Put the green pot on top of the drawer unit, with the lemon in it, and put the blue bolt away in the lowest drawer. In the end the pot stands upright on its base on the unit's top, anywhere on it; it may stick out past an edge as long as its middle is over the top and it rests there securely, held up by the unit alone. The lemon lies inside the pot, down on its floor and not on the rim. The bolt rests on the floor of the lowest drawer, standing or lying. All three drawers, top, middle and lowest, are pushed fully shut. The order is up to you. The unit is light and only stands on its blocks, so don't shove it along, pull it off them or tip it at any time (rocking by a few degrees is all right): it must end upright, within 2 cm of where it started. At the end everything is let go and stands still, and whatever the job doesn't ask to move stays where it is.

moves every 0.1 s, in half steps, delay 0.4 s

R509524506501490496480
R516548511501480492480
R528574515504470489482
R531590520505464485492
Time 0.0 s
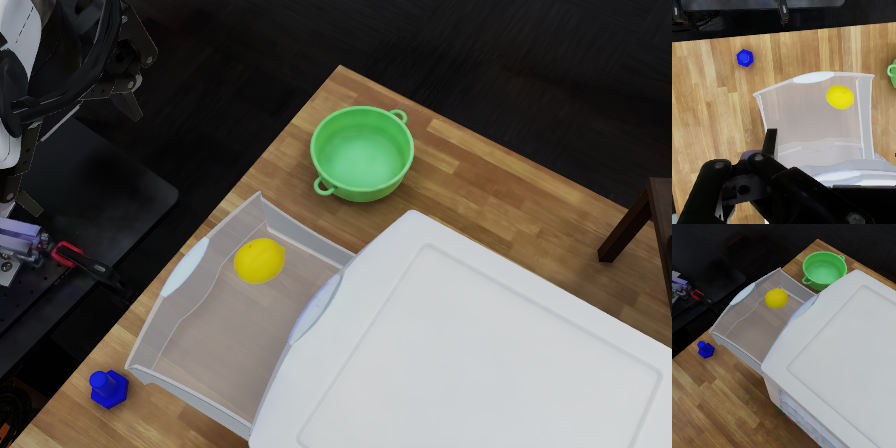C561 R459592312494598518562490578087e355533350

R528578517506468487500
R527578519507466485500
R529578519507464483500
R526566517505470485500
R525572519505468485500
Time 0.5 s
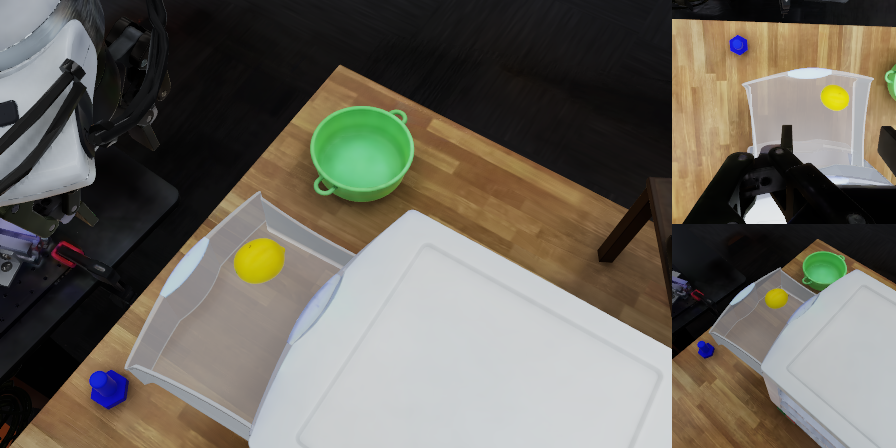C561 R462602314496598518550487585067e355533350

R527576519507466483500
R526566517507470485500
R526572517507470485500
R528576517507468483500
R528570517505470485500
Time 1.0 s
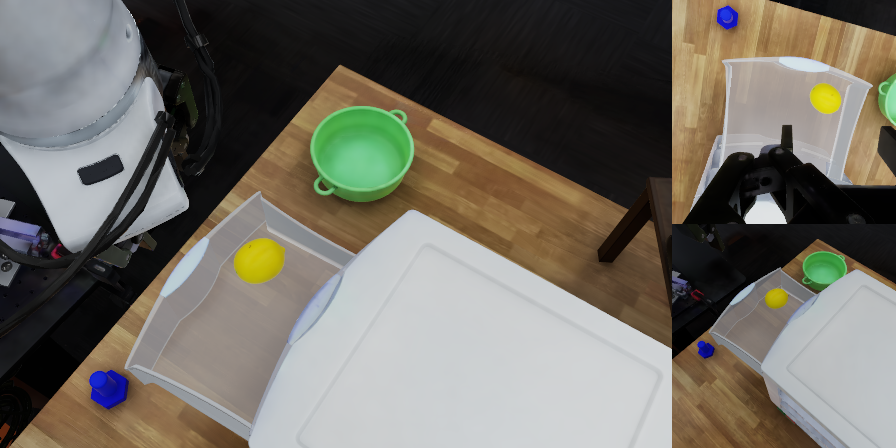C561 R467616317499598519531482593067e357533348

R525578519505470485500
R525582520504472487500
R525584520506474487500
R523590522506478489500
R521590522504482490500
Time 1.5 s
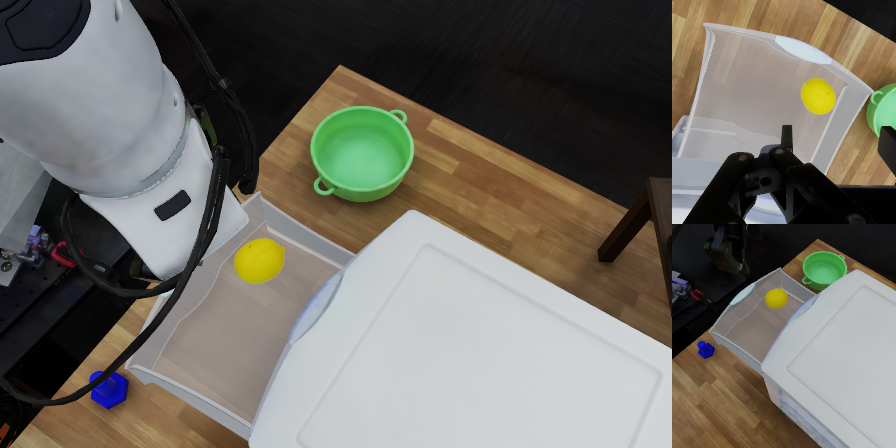C561 R472629320503597522511477597067e361533346

R519586521504486490500
R515562517503490492500
R511550516501492494500
R510542514501496494500
R508538514501496494500
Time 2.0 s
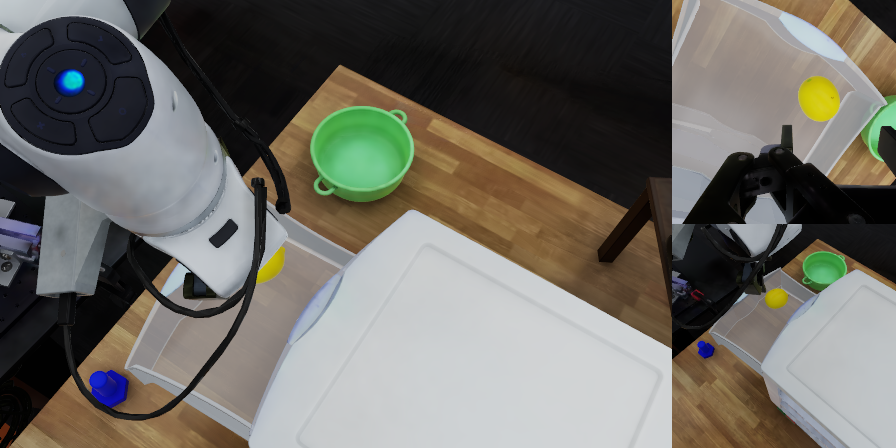C561 R475646324505597525497475597067e368533344

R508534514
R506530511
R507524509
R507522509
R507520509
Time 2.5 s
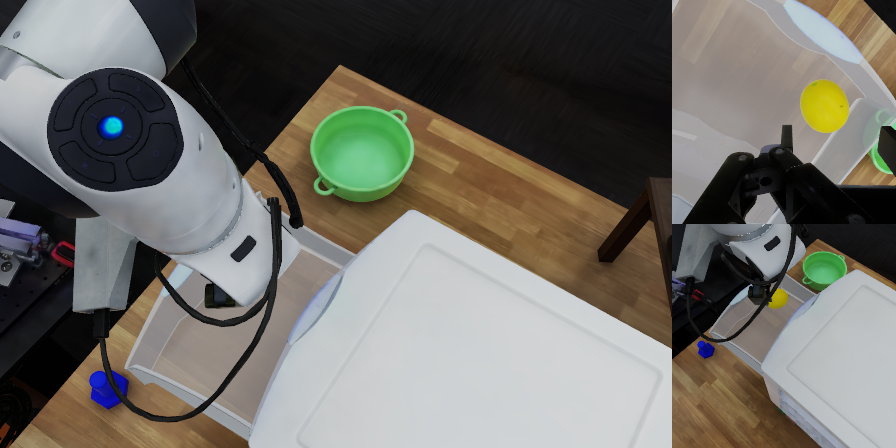C561 R477655326505596526493474596067e374534342

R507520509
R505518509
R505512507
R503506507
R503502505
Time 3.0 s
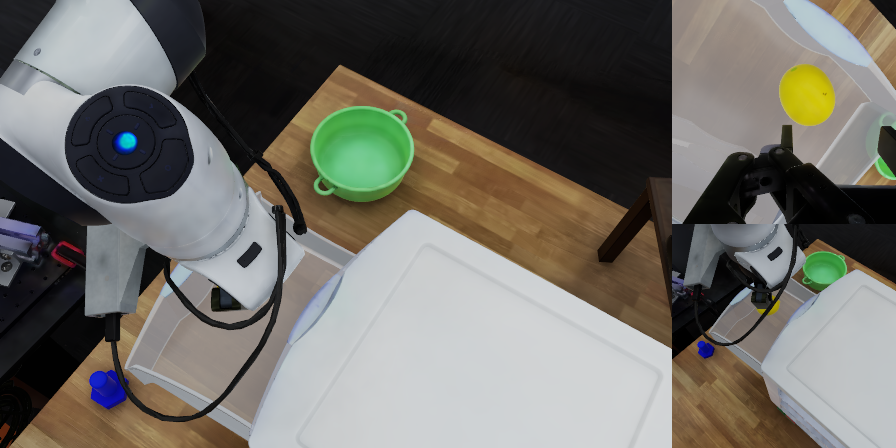C561 R477660327505596526492474596067e376535341

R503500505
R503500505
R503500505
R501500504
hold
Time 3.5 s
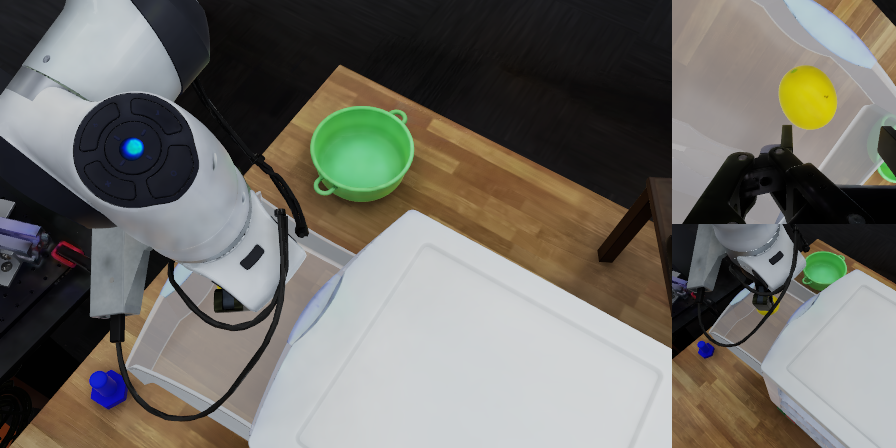C561 R477662328505596526492474596067e378535341

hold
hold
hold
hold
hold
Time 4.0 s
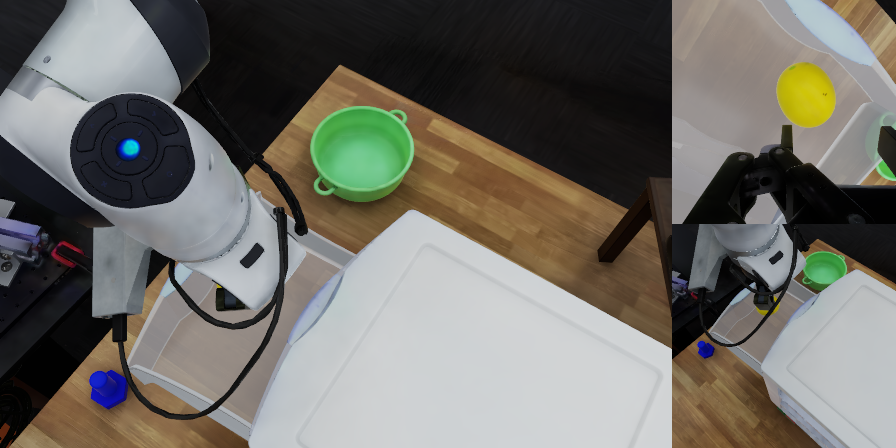C561 R478662328507596527491474596067e378535341

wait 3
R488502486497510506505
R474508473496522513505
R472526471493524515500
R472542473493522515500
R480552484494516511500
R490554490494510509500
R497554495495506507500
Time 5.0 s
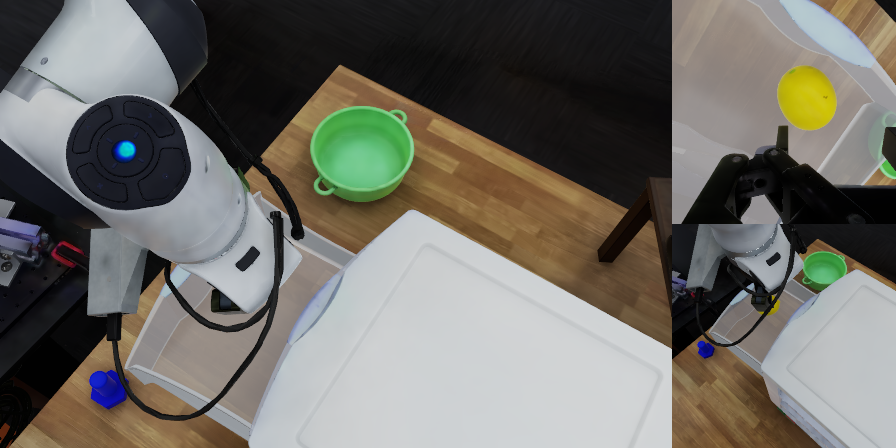C561 R477663328506596526496474596072e378535341

R503540496495504505500
R506536499497502506500
R506532501
R506530501
R508532501
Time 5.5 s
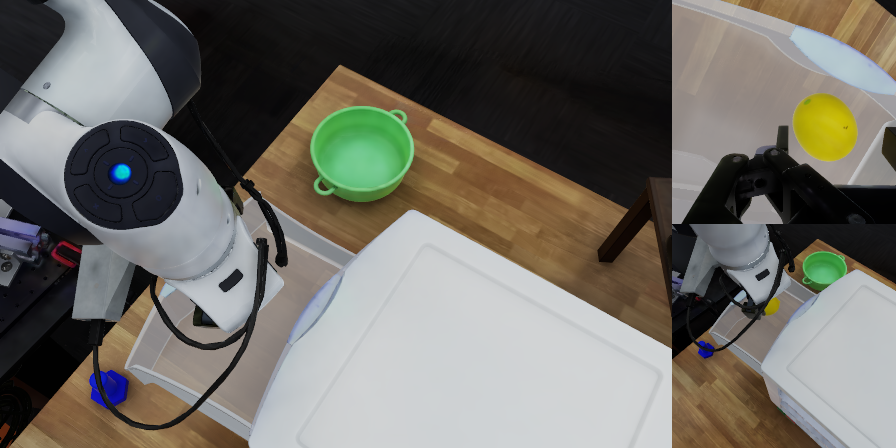C561 R473669326504597524504476597072e379535340

R508532503
R508532503
R508528503
R506522503
R506516501
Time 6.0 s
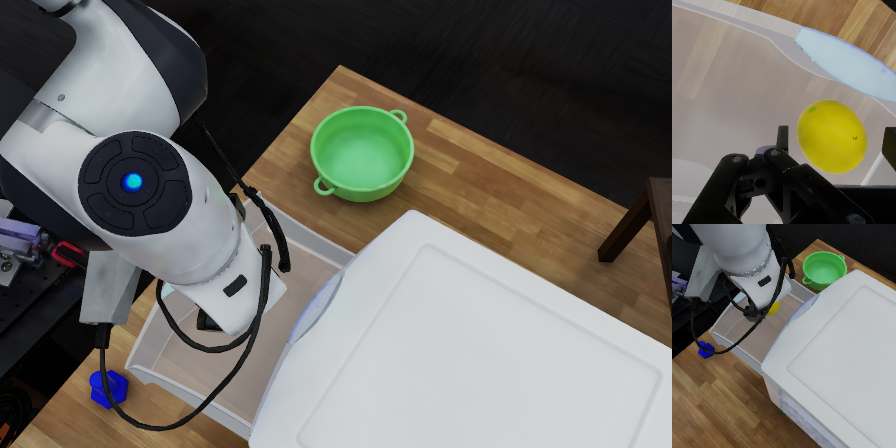C561 R473673326504597524504476597072e382536339

R506512501
R506512501
R506510501
R506510501
R506508501
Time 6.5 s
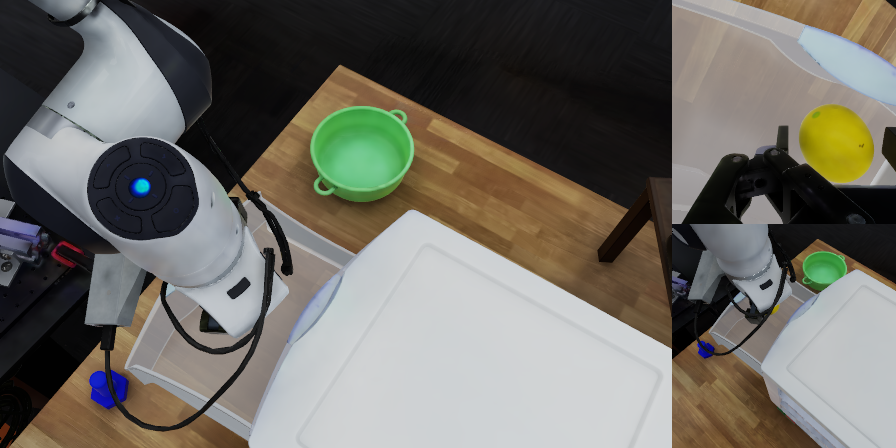C561 R473675327503597523504477597072e384537339

R506504499
R507500497
R507498495
R503498496
hold
R496500497
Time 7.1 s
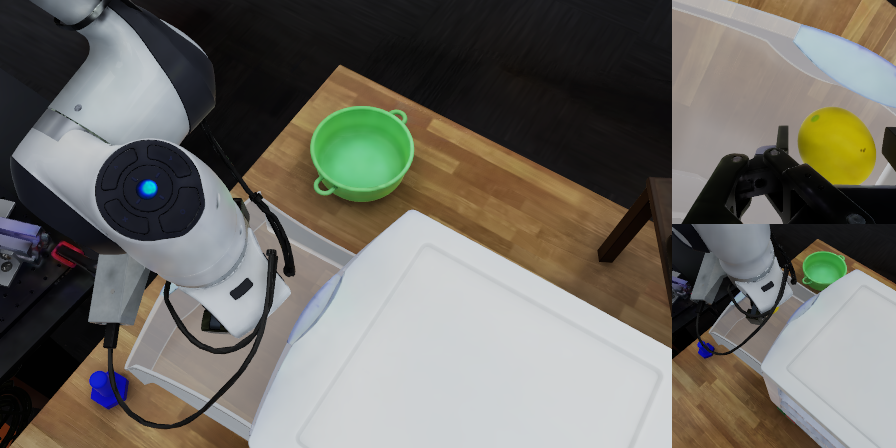C561 R473677327503597523505477597072e385537338

R496500497
hold
hold
hold
hold
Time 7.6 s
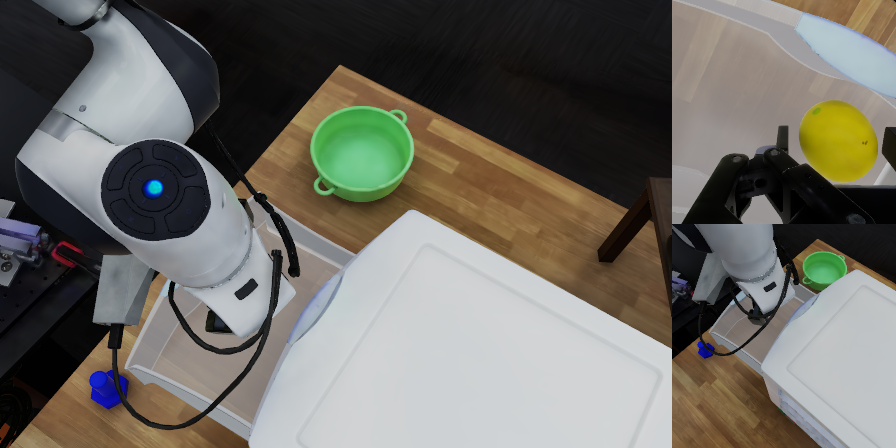C561 R474677327503597523505477597072e386537338

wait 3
R498498502500500500460
R498498502500500500460
R500498502500500500460
R500498502500500500460
R500498502500500500460
R500498502500500500460
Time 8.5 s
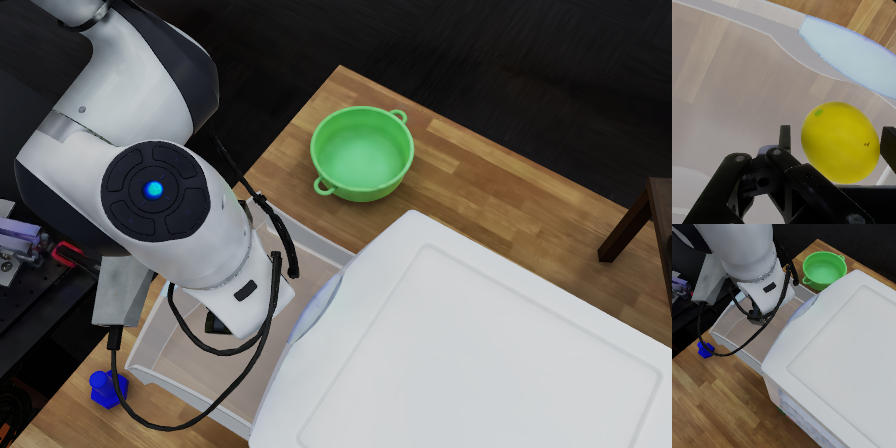C561 R474677327502597523505477597064e386537338

R500498502500500500460
hold
hold
hold
hold
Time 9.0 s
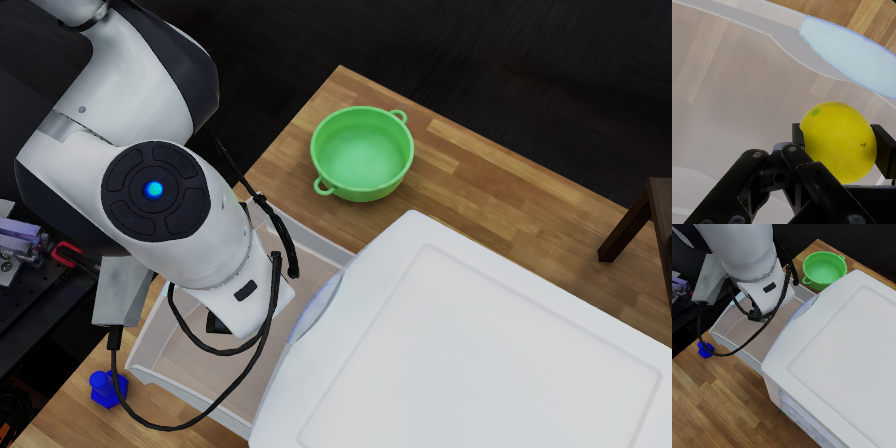C561 R474677327502597523505477597053e386537338

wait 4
R499472494
R498446487
R501404484
R505372483498498498490
R519360507495490495490
R529362531493484495490
R537398559490480496490
R544434576490480496490
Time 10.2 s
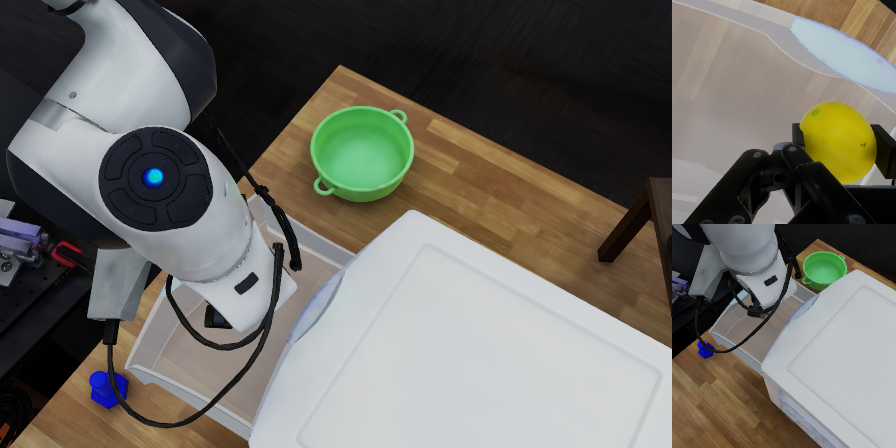C561 R474670326501597523505477597053e382536339

R547464583490480498490
R549490583492480499490
R551502582492478499490
R555510582494478499490
R547514557496484499490
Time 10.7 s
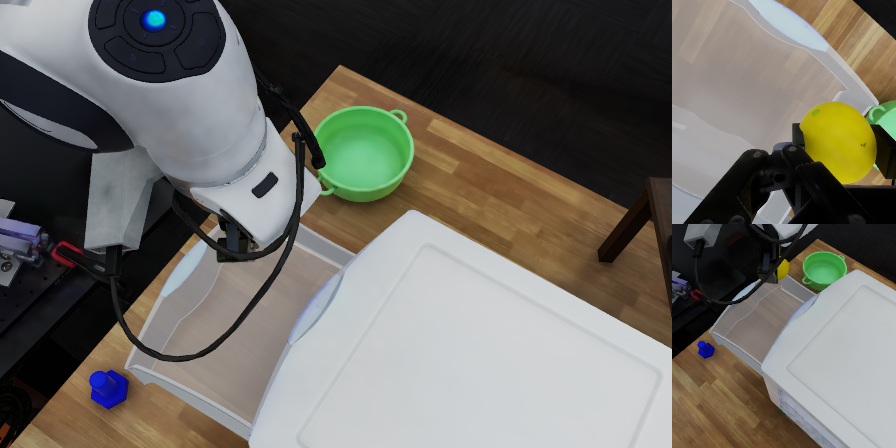C561 R480649334501598519495482598053e372534344

R551522557496486499490
R555530560496484499490
R561536571494482497490
R553532558496486497490
R555540560497486495490
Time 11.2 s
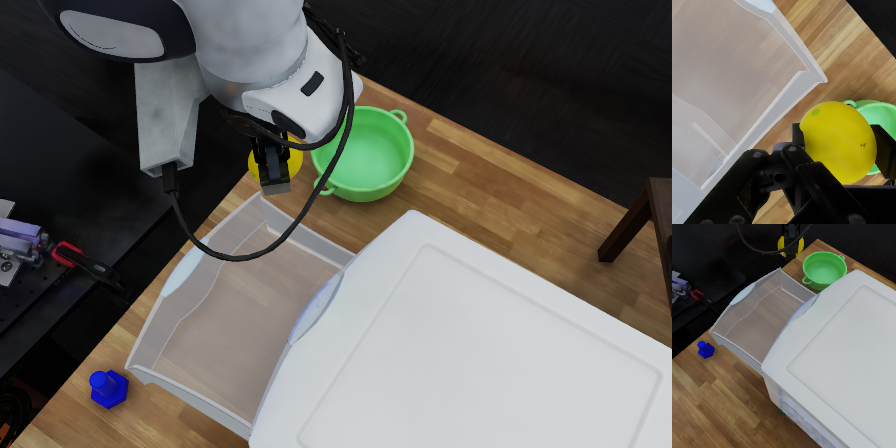C561 R485647349500599513482487598053e376534346

R555548560497486495490
R559556569497484495490
R551546555499488496490
R551554557500488498490
R551560555499488496490
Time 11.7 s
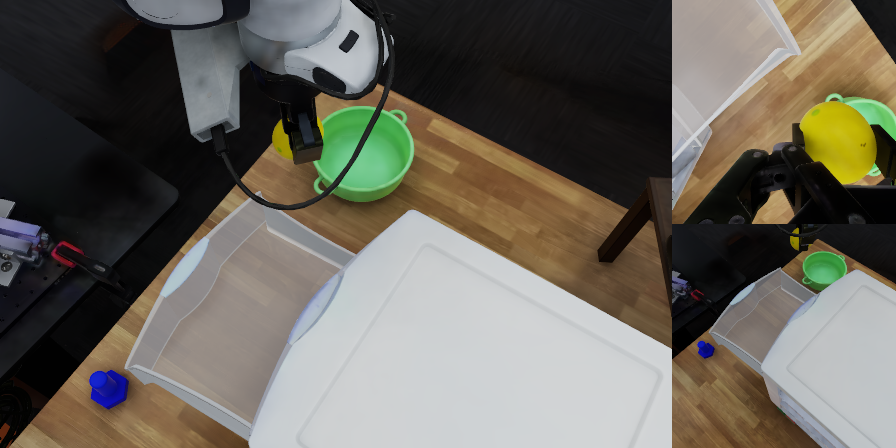C561 R491651360498600509473491596053e383536346

R556570562499486496490
R546560552501490496490
R545566554500490498490
R546572552501488496490
R549582557499488496490
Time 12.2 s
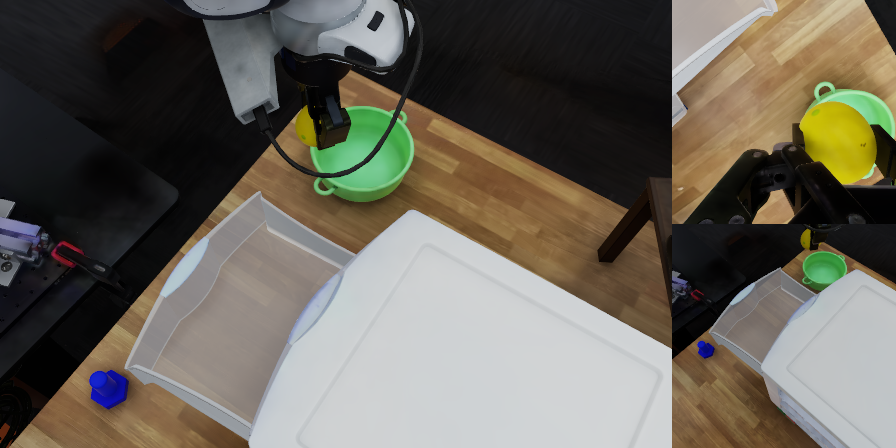C561 R496658370498600505465495594053e392539347

R541568547501490496490
R541574547500490498490
R543578548500490498490
R545582548501490496490
R539572543503492496490
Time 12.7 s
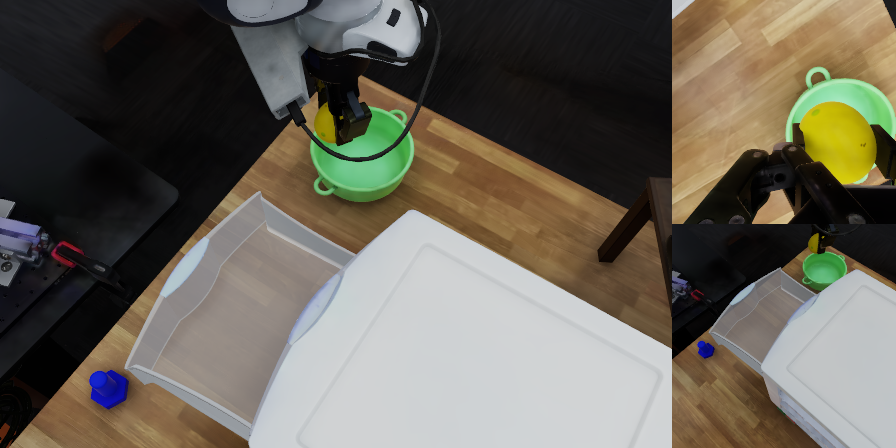C561 R501669378499600502458497591053e402545348

R536568539503494496490
R533560532501494496490
R532554528501494496490
R530550527500494498490
R526546525
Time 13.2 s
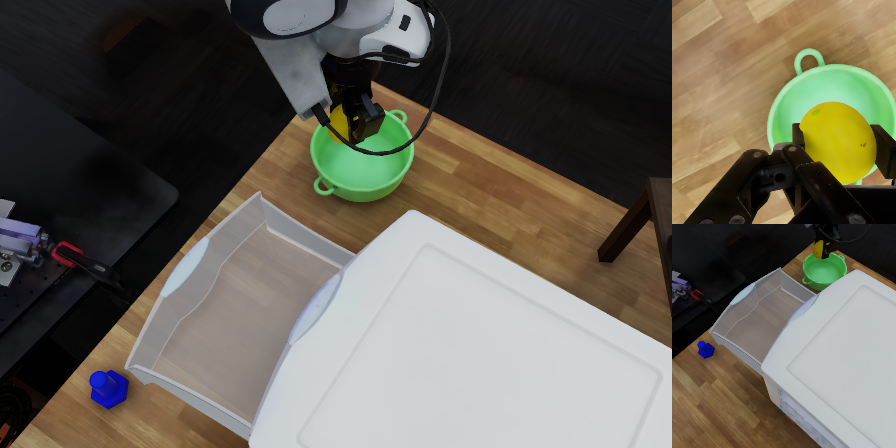C561 R505680386499600501453499588053e411551350

R525540520
R523538518
R522536516503496496490
R520534516
R520534516
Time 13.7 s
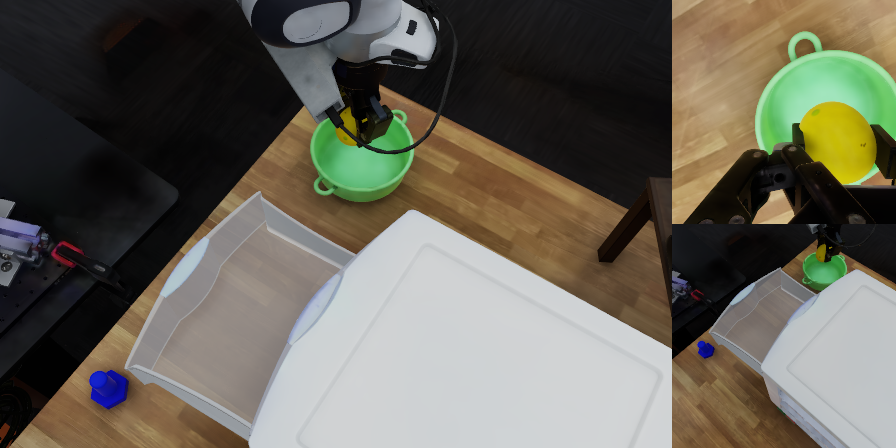C561 R507687390499600499450500587053e416556352

R518530513
R516526511
R515522509
R513520508
R513518506
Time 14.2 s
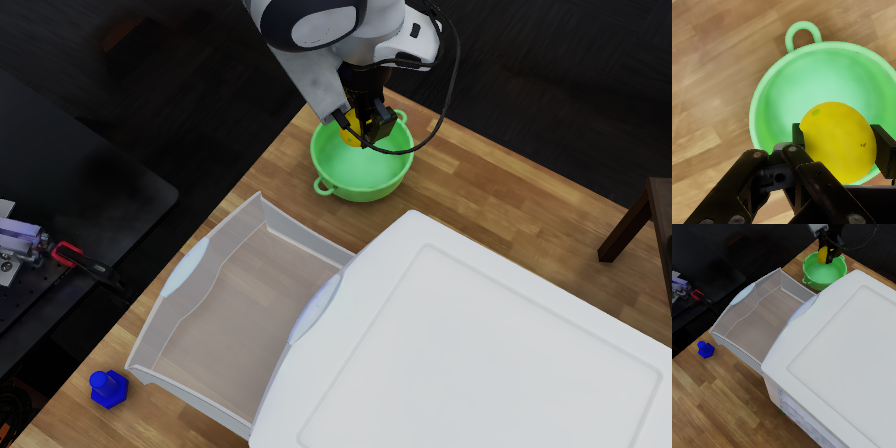C561 R509690391499600499449500586053e419558353

R509518506
R508512503
R504506503
hold
hold
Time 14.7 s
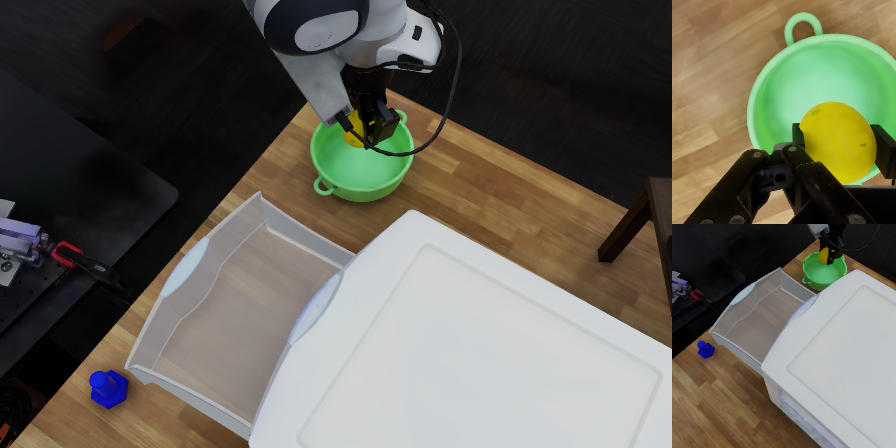C561 R510691392500600500449500586053e420559353

hold
hold
hold
R496498497
R496498497
